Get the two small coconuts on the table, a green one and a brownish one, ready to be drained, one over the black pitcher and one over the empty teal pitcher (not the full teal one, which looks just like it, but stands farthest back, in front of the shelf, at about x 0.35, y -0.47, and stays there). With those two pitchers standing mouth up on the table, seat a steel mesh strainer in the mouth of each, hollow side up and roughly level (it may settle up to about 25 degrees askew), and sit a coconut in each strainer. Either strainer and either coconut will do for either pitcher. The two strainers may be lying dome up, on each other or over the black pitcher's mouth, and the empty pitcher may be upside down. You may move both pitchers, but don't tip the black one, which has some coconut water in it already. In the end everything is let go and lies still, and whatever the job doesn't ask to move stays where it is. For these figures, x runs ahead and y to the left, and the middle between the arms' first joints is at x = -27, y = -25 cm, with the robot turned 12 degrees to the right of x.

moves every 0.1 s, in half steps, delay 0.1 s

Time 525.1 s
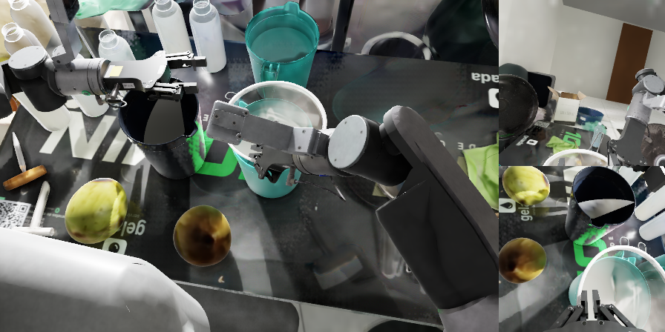C565 R491655331451578540531473591005e563617236 L473632353599491492490476404059e347611310

R503500503
R503500503
R503500503
R503500503
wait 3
R498508507508500500496
R495520512515500500496
R492540507515500502496
R491554505515500502496
R495554497507500502496
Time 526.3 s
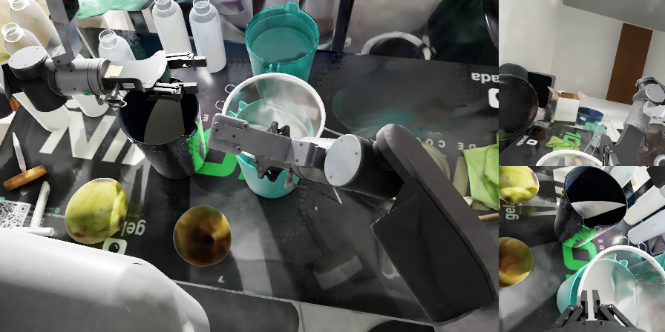C565 R491659335452572549532462587005e562618233 L473632353599491492490476404059e347611310

R495548489
R498530494
R498520494
R497510497498500501524
R497506497498500501524
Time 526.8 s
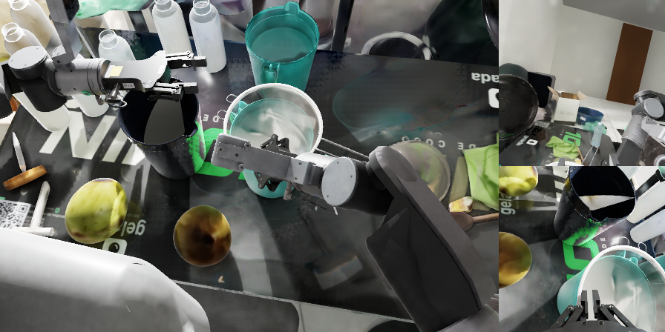C565 R491667335451571551532461586007e561620230 L473632353599492492490476404059e347611310

R499504496498500501518
R501504496
R499504496
R499506496
R499506496
R499504498
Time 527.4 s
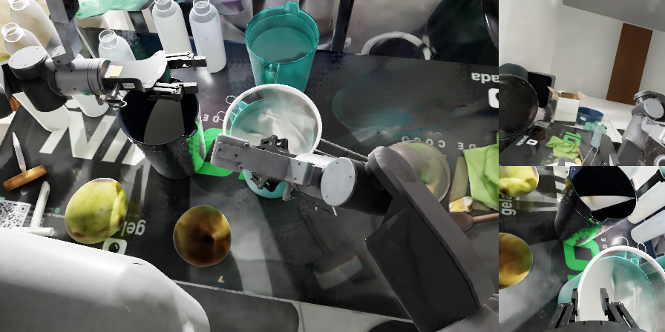C565 R490667335451571550532461586027e561620230 L473632353599492492490476404059e347611310

R499502498
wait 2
R503494495
R506488492
R518474484
R527464478501502504500
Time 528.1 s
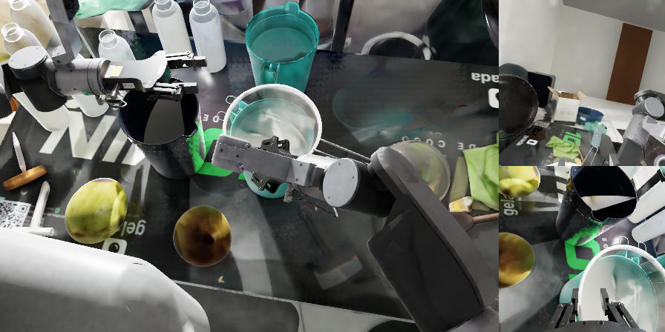C565 R491666333450571550532462587027e561618228 L473632353599492492490476404059e347611310

R545456462502508514511
R562458447500514523511
R584474432494524529514
R598482422488532537508
R622486419481544535507e396524351
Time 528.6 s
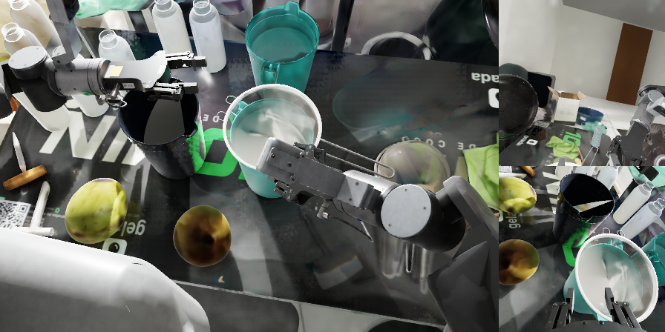C565 R503655324444561555547469582041e562605211 L473632353599492492490476404059e347611310

R637494427476552526500e399516381
R624502445475552515500
R619512457474552510500
R607536473473550506500
R599558488471552502500
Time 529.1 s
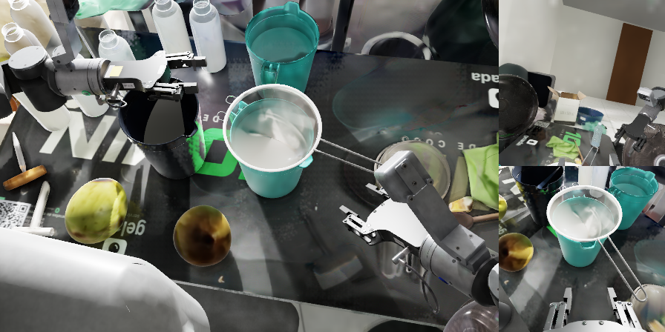C565 R533656309459565564582496557046e544608189 L473632353599492492490476404059e347611310

R586582502472552498500
R577594513474552495500
R572600517472552496500e501566546
R571598521472552498500e495584562
R565592531479548498500
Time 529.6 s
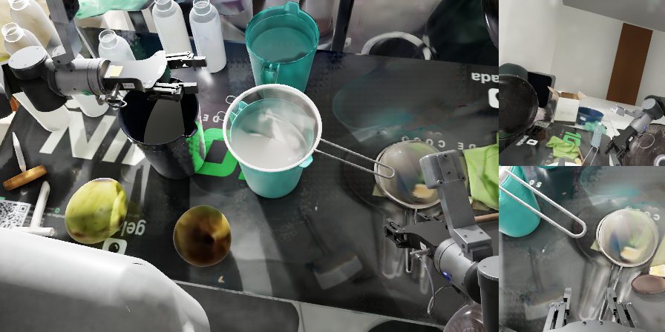C565 R556680308492583555599503511046e543617194 L473632353599492492490476404059e347611310

R558590535482542497500
R541576534487530498500
R527560534494518500500
R514536527498508501500
R506520519
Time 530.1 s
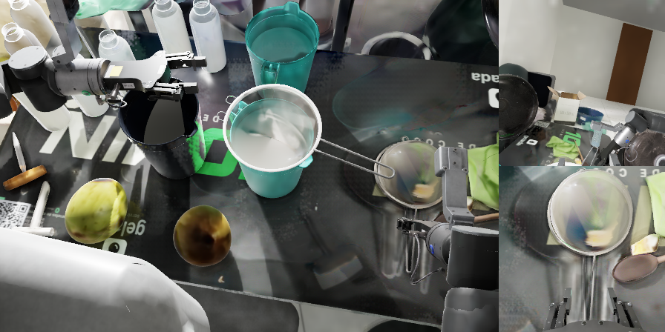C565 R567700314508590542598500482046e540633209 L473632353599492492490476404059e347611310

R503506512e512494507
R504502505e511492501
R506498500
hold
hold
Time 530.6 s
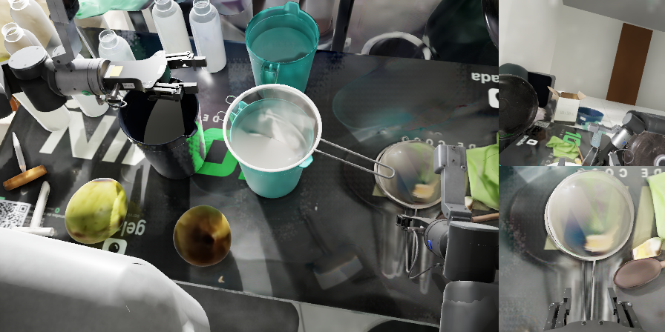C565 R568702316508590542598500482046e541633211 L473632353599492492490476404059e347611310

hold
R502510508
R504522513500502500500
R505542524
R507554531502504499500
R506548527
R503536524e508506527
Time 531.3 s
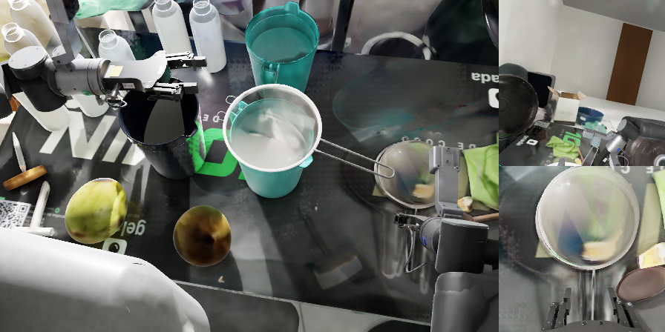C565 R569711319509590542598500480046e541636216 L473632353599492492490476404059e347611310

R503522518e512500519
R505514509
R502504506500500500460
R501502502500500500460
R498502501500500500466
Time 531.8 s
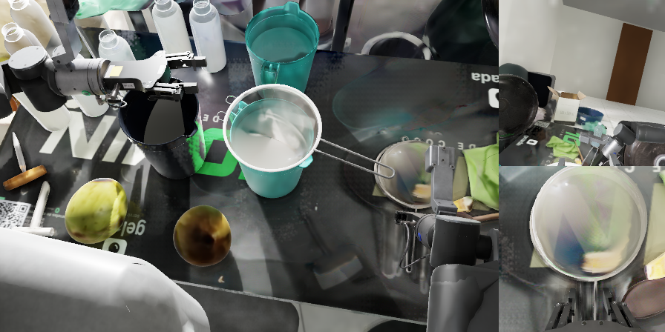C565 R570715322509590543598500480027e542636219 L473632353599492492490476404059e347611310

R501500502500500500481
R501500502500500500481
R501500502500500500481
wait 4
R500494500 L507496510498498499493
R500486500 L515492523493494498493
R496466516502498501490 L535482548487490491485
R494450529504494501490 L551472568483486486489
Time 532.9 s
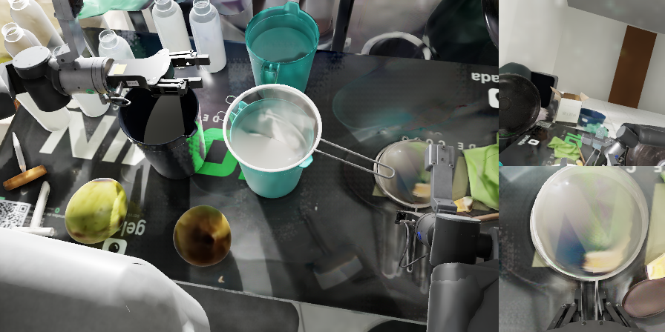C565 R569714323508590542598500480020e543636220 L475632356599490495492472404051e350613311

R486432560509488502490 L567468572486486487491
R481422585513482502490 L575468566486488489500
R472416604516478506490 L565472544491492492500e559530518
R472414610516476506490 L552478522496496495500e545526510
R467408601517478510490e543470562 L528488511
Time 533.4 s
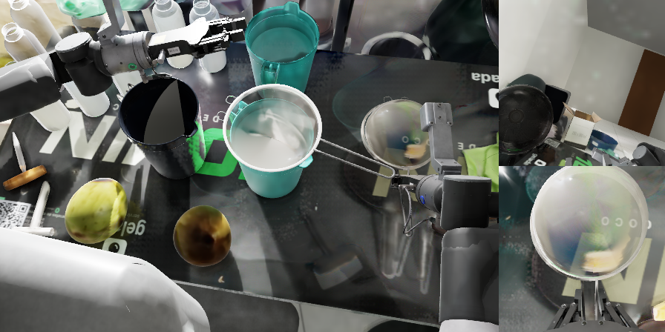C565 R563698340498587550600506494020e549633228 L490626370598482506498461408041e363619317

R462400592517478514490 L513494502
R456392571516478518490 L503498503
R448384559517480524490
R443380548519480528490
R439380543518480532490
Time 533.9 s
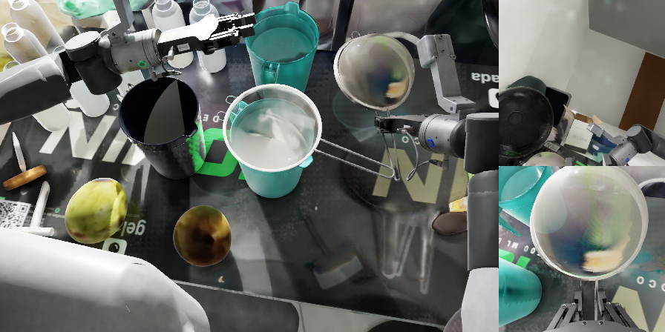C565 R550673358471576559596524516020e557626240 L493625371598481507499461408041e365621317

R441380540518480532490
R441380542517480530490
R439378543515480531490
R437378541516480533490
R433400536519482536490e500490542
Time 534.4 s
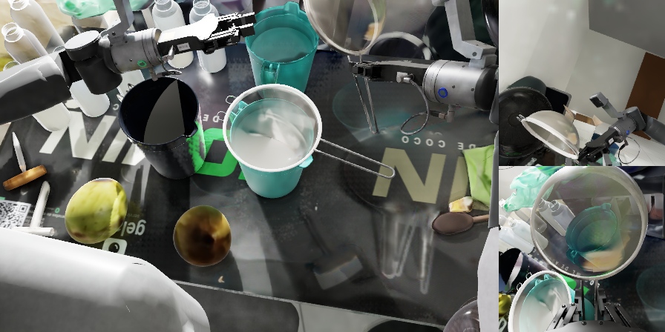C565 R533644367441554559580547537020e559623250 L493625371598481507499461408041e365621317

R431424528519484538490e491502532
R426484511517488543490
R419524501518490549490
R423566487512492549490
R430576483509494545490
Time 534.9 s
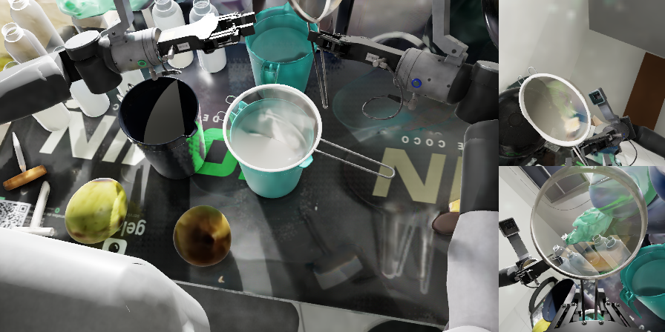C565 R515635371420517557553564556020e553628255 L493625371598481507499461408041e365621317

R452560487505496532490
R470538490504498520490
R489512497503500510490
R493506498
hold
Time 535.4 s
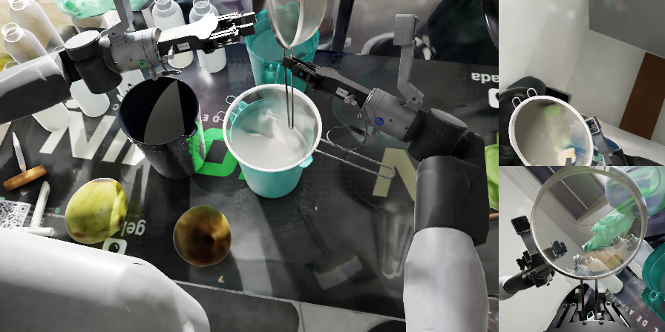C565 R506645369417498555538570560020e545636254 L493625371598481507499461408041e366621317

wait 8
L506498498503502495500
L514496498504506493500
L527494499505508488500
L533490499504508486500
L533492499502506493500
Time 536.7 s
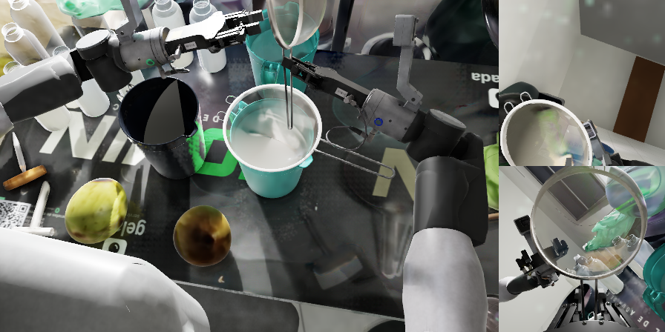C565 R506645369417497555537571560020e545636254 L497624371597475502492464407041e371622319

L528492502
L519494501
L512498499
L506502498500500500460
L503502497500500500460
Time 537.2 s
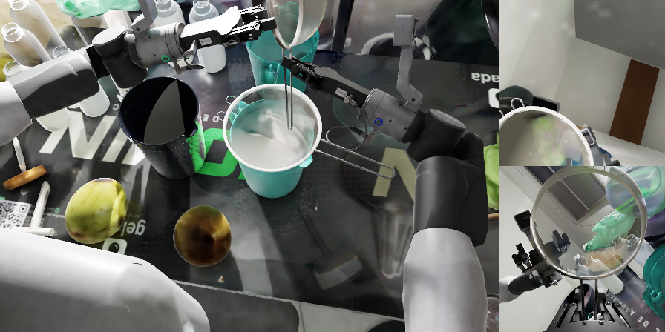C565 R506645369417497555537571560020e545636254 L502622371596473500490465407034e376623320

L501502498500500500473
L499502496500500500493
L499502498500500500495
L499504498500500500495
L499504498500500500495
hold
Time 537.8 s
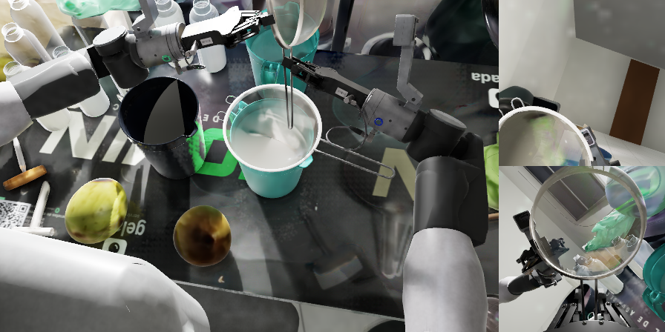C565 R506645369417497555538571560020e545636254 L502622371596472500490465407006e376623320

hold
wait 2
R502500499500500500540
R502500499500500500540
R504500499500500500534
R506502498499500498514 L499496502
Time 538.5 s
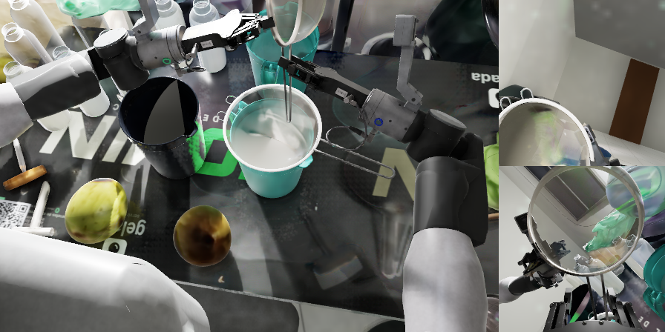C565 R506644369417497555537571560051e545636254 L502623370596473500490465407004e376623320

R520502490 L499496502
R532504480 L501496502
R543506475 L496486499504502505497
R548508471 L489476497505502511498
R539510478e526480482 L475448493513504523497
